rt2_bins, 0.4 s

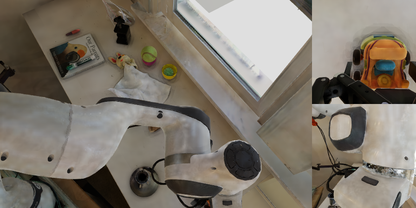R 400 -441 45, -2 -1 -100, 100 -6 -2, 87. Camera 234 -392 812, 33 30 -90, 65 -76 -1

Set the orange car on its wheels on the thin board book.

0 128 128 128 128 127 128 113
